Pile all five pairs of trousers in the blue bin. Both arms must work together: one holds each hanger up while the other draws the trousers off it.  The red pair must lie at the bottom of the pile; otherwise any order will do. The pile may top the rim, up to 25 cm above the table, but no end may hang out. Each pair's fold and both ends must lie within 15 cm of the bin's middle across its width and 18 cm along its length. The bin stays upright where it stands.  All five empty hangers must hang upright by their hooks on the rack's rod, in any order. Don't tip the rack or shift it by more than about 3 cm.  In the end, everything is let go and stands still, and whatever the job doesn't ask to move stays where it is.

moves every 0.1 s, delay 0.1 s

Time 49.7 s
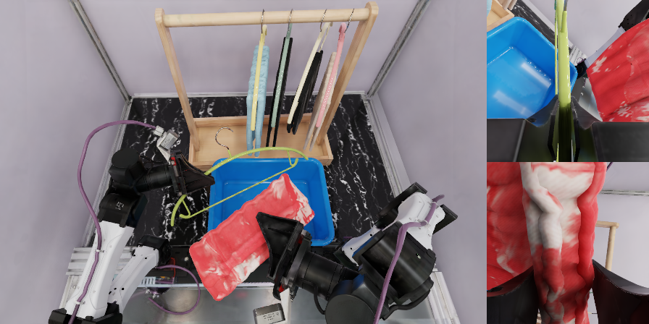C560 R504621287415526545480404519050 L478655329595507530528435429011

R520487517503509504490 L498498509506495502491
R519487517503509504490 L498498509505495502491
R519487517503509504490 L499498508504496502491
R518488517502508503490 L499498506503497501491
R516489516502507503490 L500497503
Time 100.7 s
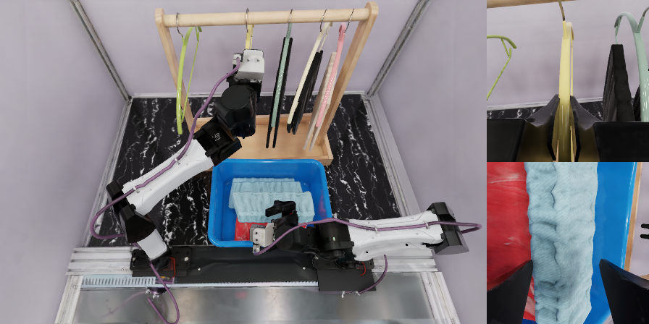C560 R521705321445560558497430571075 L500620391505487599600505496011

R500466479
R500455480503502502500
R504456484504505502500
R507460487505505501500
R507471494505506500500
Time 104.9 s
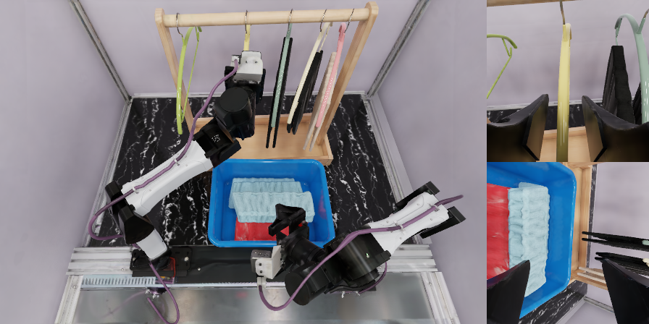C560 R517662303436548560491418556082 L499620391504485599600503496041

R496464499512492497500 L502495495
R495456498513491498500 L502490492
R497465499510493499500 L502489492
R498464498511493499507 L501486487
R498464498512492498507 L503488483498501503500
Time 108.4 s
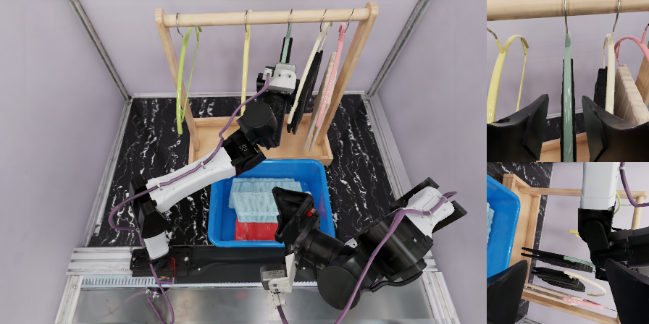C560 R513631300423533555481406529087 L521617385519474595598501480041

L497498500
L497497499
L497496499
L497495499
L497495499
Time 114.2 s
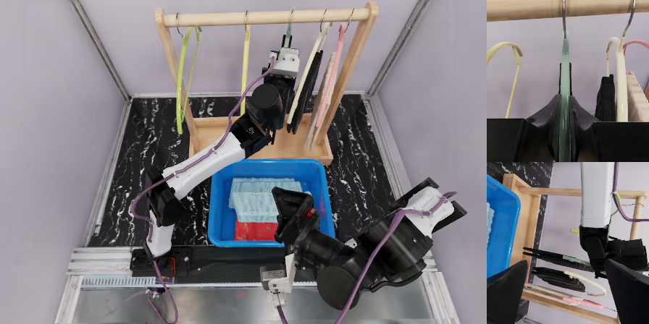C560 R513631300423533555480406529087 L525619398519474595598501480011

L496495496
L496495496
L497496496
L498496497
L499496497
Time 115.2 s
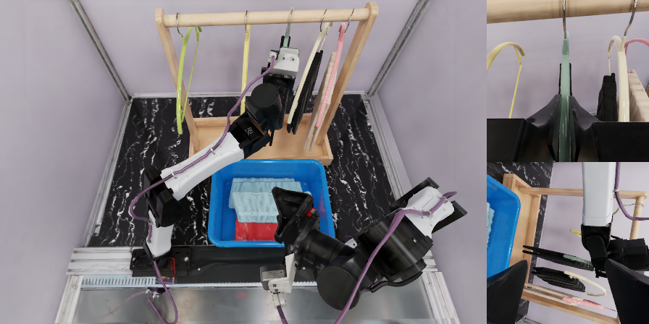C560 R513631300423533555480406529087 L524619398519475595598502481011

L500498499
L500498500
hold
hold
hold
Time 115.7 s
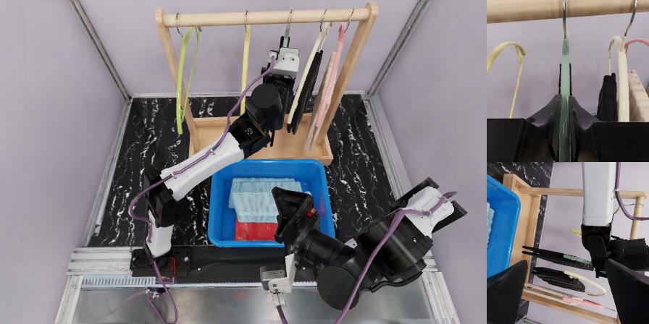C560 R513631300423533555480406529087 L524619398519475595598502481011

hold
hold
hold
hold
hold
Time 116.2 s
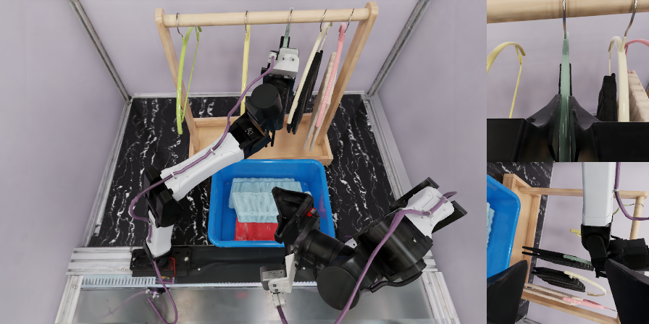C560 R513631300423533555480406529087 L524619398519475595598502481011

hold
L500498500501501500531
L500498500501501500531
L500498500501501500527
hold
L502505502
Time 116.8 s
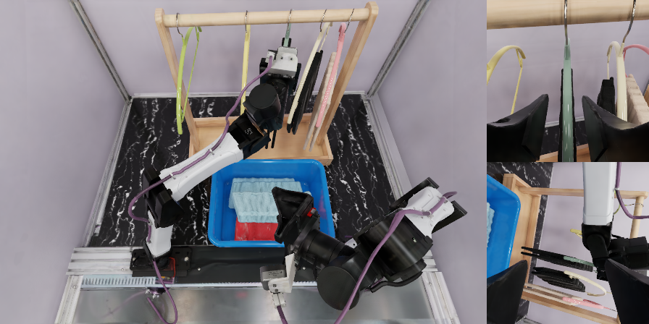C560 R513631300423533555480406529087 L523616397519472594598500480041

L502507502
L502507502
L502515505498499502500
L502522506497499502500
L501521506497499501500
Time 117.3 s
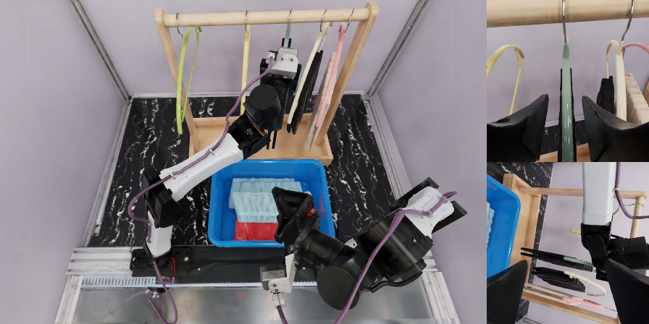C560 R513631300423533555480406529087 L524620397520474595598502480041

L501513510
L499502513
L499499512501499497500
L500498510500500497500
L500500510500499497460
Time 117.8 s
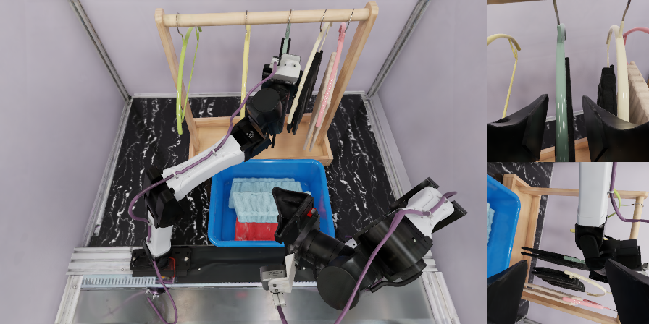C560 R513631300423533555480406529087 L525623398521476595598504479041

L500500510500499497460
L500501510500499497475
L501501510500499498490
L500501509500499498490
L500502508500499498490
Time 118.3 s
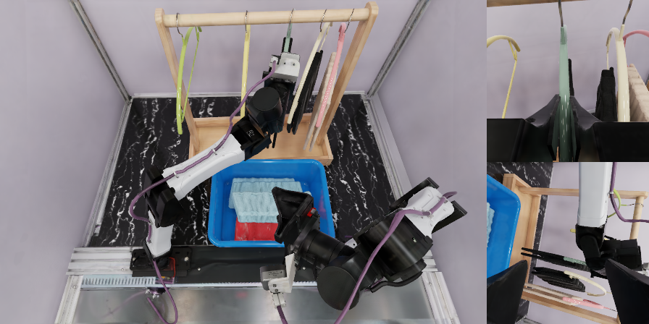C560 R513631300423533555480406529087 L526622399521475595598503479011

L498498503
L497493499
L496488494
L495484489
L495485489
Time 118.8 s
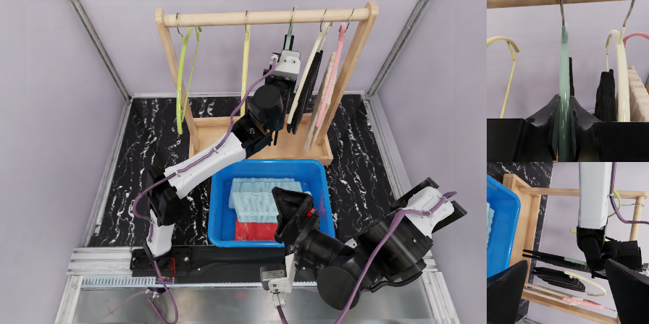C560 R513631300423533555480406529087 L526622400521476595598503479011

L495486490
L495487490
L496487490
L496487490
L496487490
L494487491
L494487493
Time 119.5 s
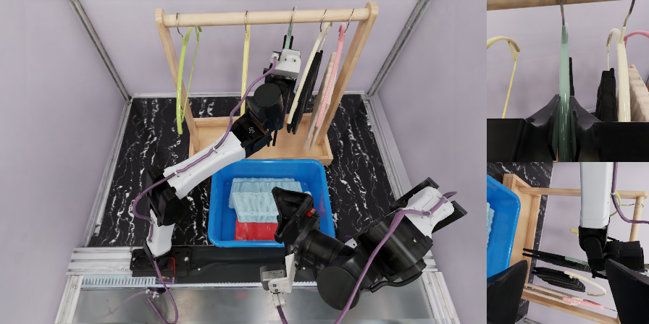C560 R513631300423533555480406529087 L525622399520477595598503480011

L494487494
L495487494
L496487494
L496488495
L497488495
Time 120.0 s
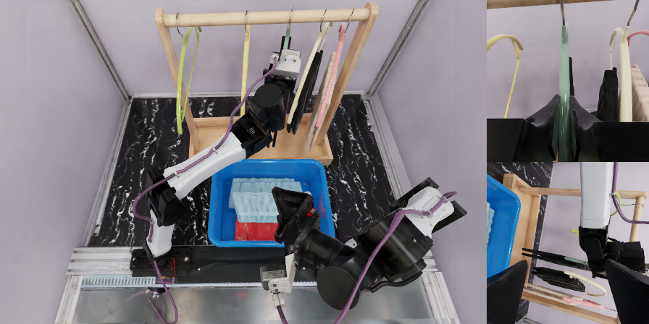C560 R513631300423533555480406529087 L525622399519478596598503482011

L498489495
L499492497
L501496498
L501498500
L501498500
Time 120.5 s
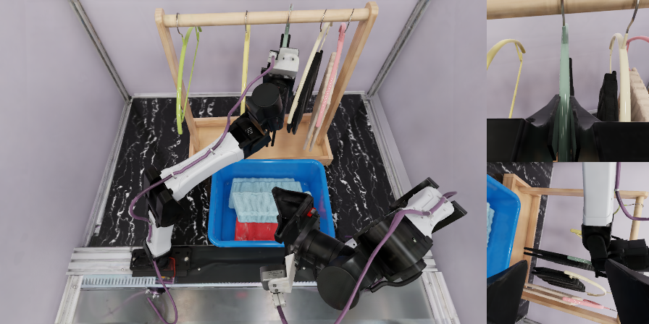C560 R513631300423533555480406529087 L524619398519477595598502481011

L501498500
L501498500
L501498500
L501498500
L501498500
L501498500
L501498500
L501498500
L500495493
L498493487
L497490481
L494489478
L492495477
L491506478
L492523476496497504490
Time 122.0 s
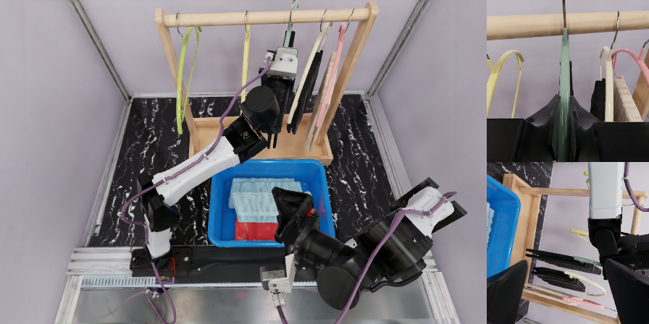C560 R513631300423533555480406529087 L522611389521471593597498477011

L495532472496496505490
L489529468490497507490
L483522466484497508490
L483518476484497508490
L481520476482498510490
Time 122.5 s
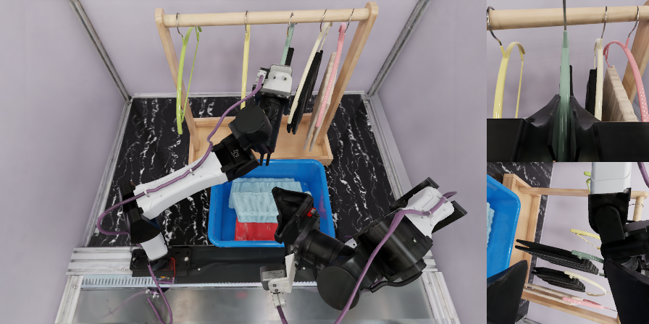C560 R513631300423533555480406529087 L518611374524476594597498474011

L482522474482499511490
L484527469480500513490
L490531477483499513490
R496500506499502499495 L488527477486500513490
R492500512498504498495 L486525478488500513490
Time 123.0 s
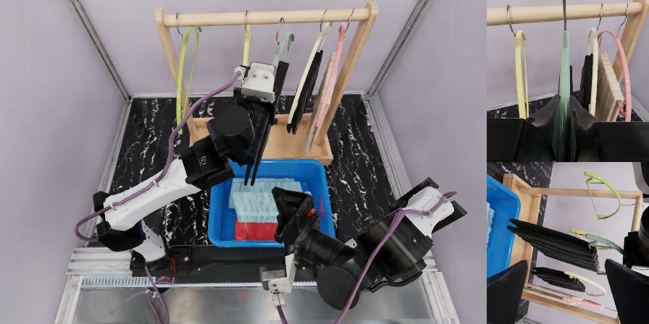C560 R513631300423533555480406529087 L511605362530487594595495469011

R489500518496506498500 L486521472489501513490
R490498516496505499500 L489519477491500511490
R491496515496503500493 L485514477493501510490
R491496514496502500493 L483513478494501511490
R489495517496503501495 L483511474494502512490
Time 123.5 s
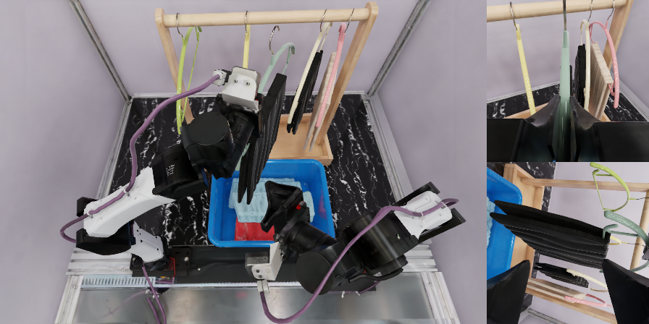C560 R510633306430538560478408533077 L505601350539491592592495461011

R489494514497502502500 L488513479495501511490
R489495511497501502494 L485513481495502511490
R489494510497501502494 L483516481496503512490
R489493513496502502495 L483515477496505513490
R491493510497501503500 L489518482496504513490
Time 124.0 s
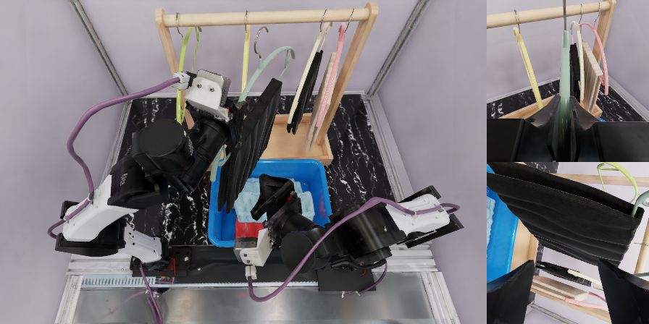C560 R506634312434541562478410537072 L496594338548491587587494451011

R493493506498500503500 L485517485497506513490
R496493502499499503500 L483520487498508514490
R497493501499499504500 L483523484498512516490
R497492502499499504500 L486527483498517515490
R498492502499499504500 L491531485498521515490
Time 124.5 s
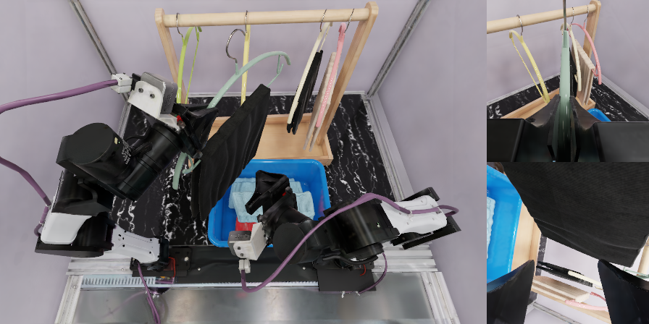C560 R505634313434542562478410538072 L481588331560488579579493439011

R499493502499500503500 L507544489495523512490
R500494501 L524556494490524511490
R501495501 L544566498483525508490
L549555501483521508490
L554553505479521504490
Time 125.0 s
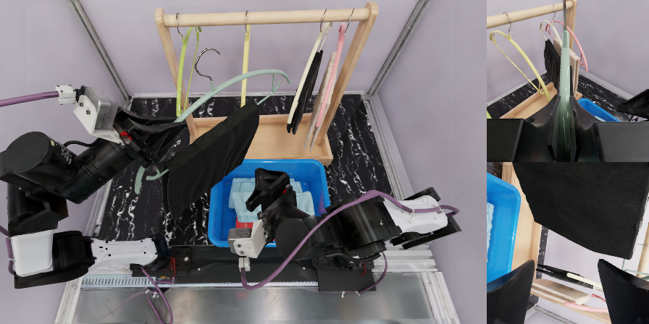C560 R505632313433541562481410539072 L473596327576489564564491423011

L549548510477519499490
L543549517474516496490
L533540518478511496490
L528530515480511494490
L524524516482509494490
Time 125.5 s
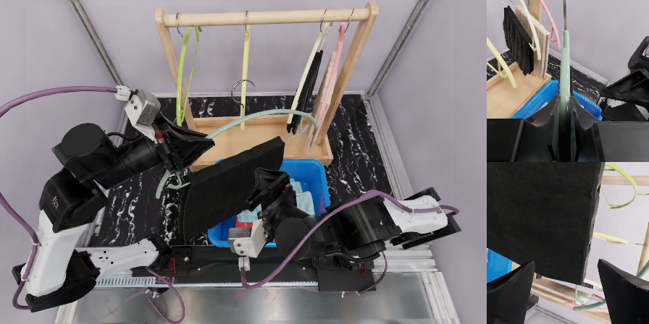C560 R505632313433541562481410539072 L483608327587497548546473415011

L520525521482506495490
L519527524483504498490
L519529525483503499490
L517530526483502500490
L515530527483500500490
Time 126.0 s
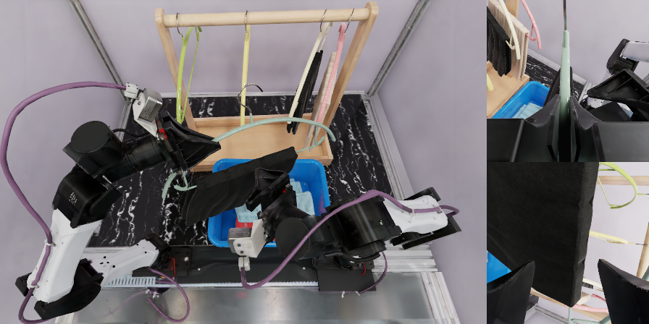C560 R505632313433541562481410539072 L486610327591493540535463414011

L513530528483500501490
L512530528483499501490
L511528528484498502490
L511527527485497503490
L510526527486496503490
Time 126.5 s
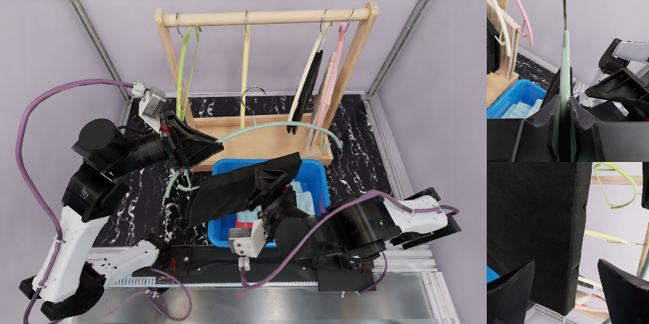C560 R505632313433541562481410539072 L487611328593492535529458414011

L510526528487495504490
L510527529487494504490
L509528530487493505490
L509527528487494504490
L505520522491494503490
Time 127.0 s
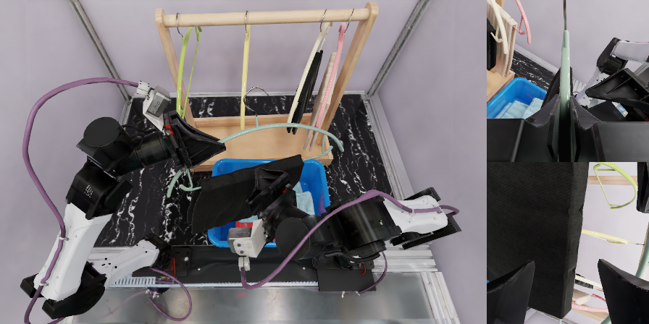C560 R505632313433541562481410539072 L489614331593495536530453417011

L502513513494496502490
L498502502
L498497496
L498497495
L498497495
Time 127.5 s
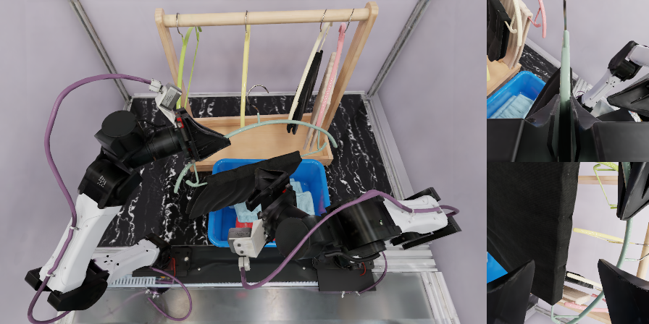C560 R505632313433541562481410539072 L489619336591500541535449421011

L499497495
L499497495
L499497496
L500497497
L500498498
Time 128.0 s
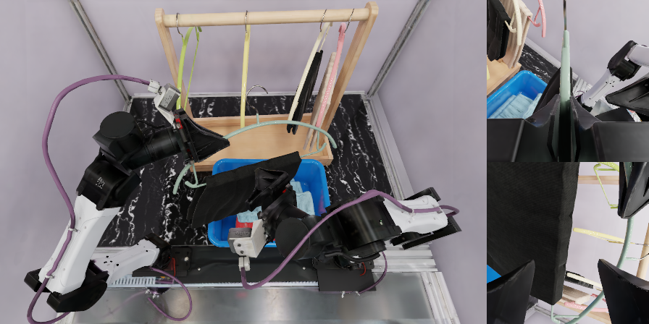C560 R505632313433541562481410539072 L489618335591499541535449421011

L500498498
L500497498
L500497498
L500498499
hold
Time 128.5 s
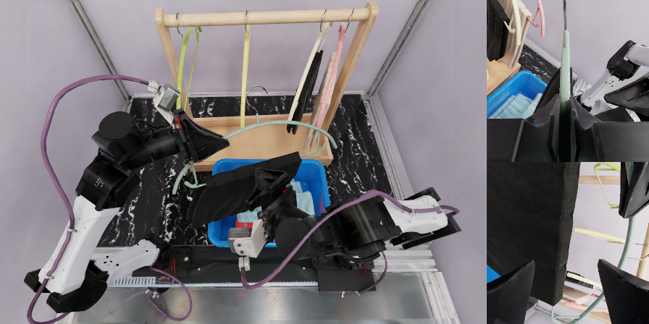C560 R505632313433541562481410539072 L489618334592499540534449421011

hold
hold
hold
hold
hold
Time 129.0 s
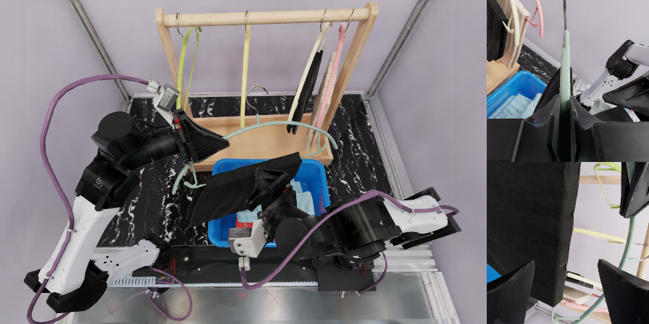C560 R505632313433541562481410539072 L489618334592499540534449421011

R499503507497501501500
R499506514493503502500
R498511524489504503500
R496514527487503504500
R492518528488501504500
R488520527489498504500
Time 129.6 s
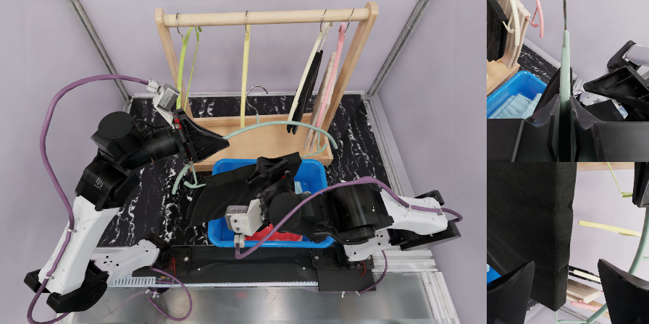C560 R506637324439547564485414549072 L489618334592499540534449421011

R484519523491495504500
R480516521494493503500
R479511516496492503500
R480508513498492503500
R482503506500493503500
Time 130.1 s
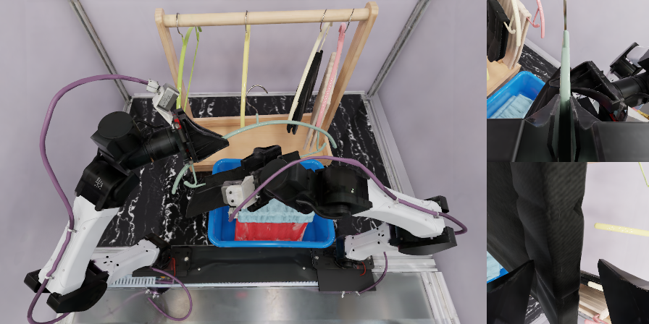C560 R504645334440554559486420558072 L489618335592499540534450421011

R485501502501494503500
R487498499502495502460
R489497500502496502460
R490496500502497503460
R491495501502497503467 L501504499
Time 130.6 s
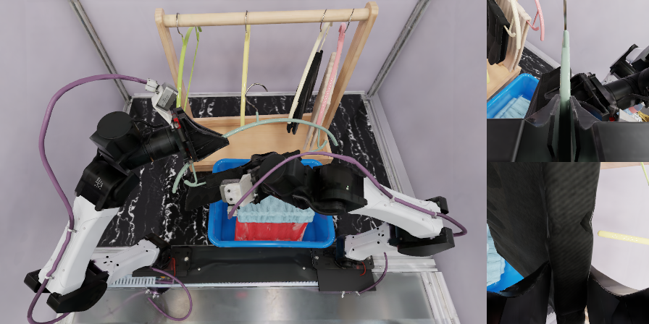C560 R502646334438554556484421559030 L489617335591498540534450420011

R492496501502498502471 L501504499
R493497500502498502475 L501504499
R493497500502498502475 L501504500
R494497500501498502475 L500504500
R496497497504499503490 L499507501491499499490
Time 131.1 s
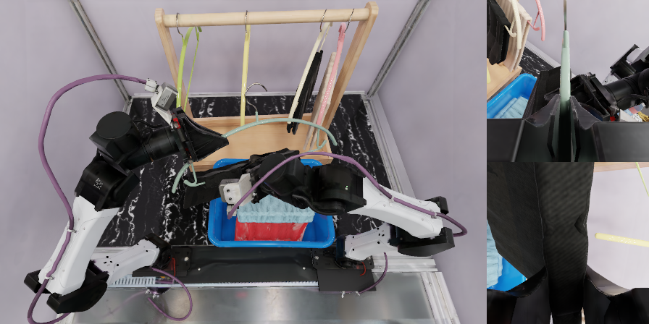C560 R501646335437553557484420558026 L488617335591498541535451420011

R498496493507500504490 L498510502484499496490
R501496489510501504490 L497514502477499494490
R505493486511501504490 L497515499474500492490
R507492486512501504490 L497515497473500491490
R509491486513501504490 L497516496472500490490
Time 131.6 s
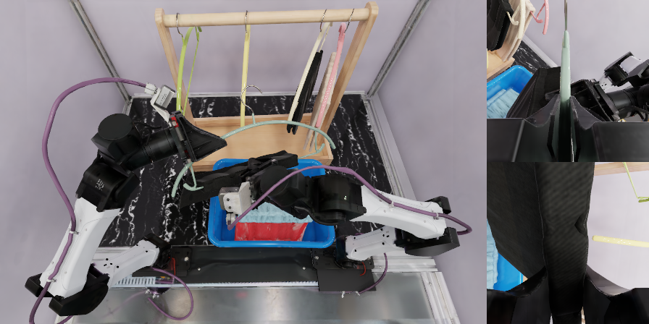C560 R500646332434544561489414550026 L487621336590501544533433434011

R510491486512501503490 L498515494475500491490
R511490487511501502490 L499513493478501492490
R511491488510502502490 L499510493482501493490
R511492489510502502490 L499511494482501493490
R512492486510502502490 L498512493481501493490
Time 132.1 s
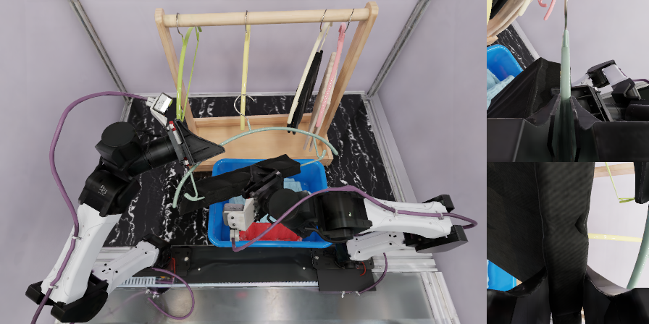C560 R501645327432533566493408539026 L486626334589504546527415455011

R514491483510501501490 L498513491481500493490
R516490479508501500490 L498509493486500494490
R518490477506500499490 L497506496491500496490
R522490470503500498490 L498503501496499498490
R526491463 L498503506499497500490
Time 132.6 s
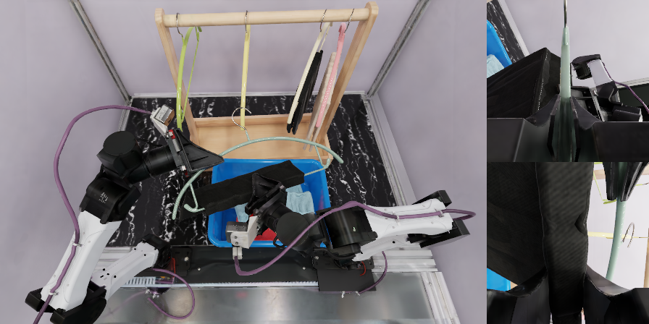C560 R502642319431524568496405530026 L486629329592506540519406470011

R528492464 L496503511501494501490
R529492463500501496490 L495504515502492501490
R528492465500502496490 L495507517502492502490
R525494472501503496490 L495508519502491502490
R524495482502502496490 L492517523506490503490
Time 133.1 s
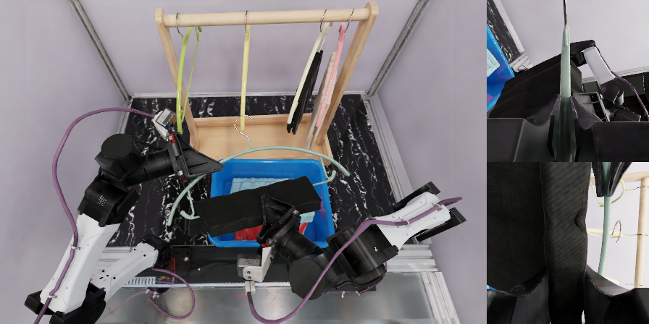C560 R507638302428525565495405531026 L485628324594504534515406470011

R524497492503501496490 L489526527510489505490
R522496501504501495490 L487530530514488506490
R519491506504501496490 L486528528518488507490
R517489510505501497490 L486526527521488508490
R516486512504501499490 L486527526523489509490
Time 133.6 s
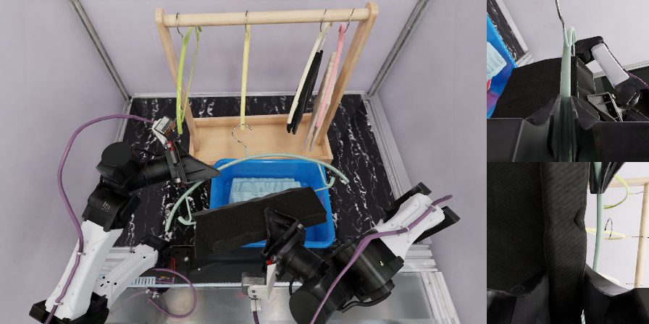C560 R508640298428529564490405531026 L482636325593502536517409462012

R515479515504500500490 L485530522525491510490
R513474518504499501490 L486530513528495509490
R511468519504498502490 L487527508530498510490
R509464520505498502490 L489522502532500510490
R508465517505498503490 L493513502530501510490
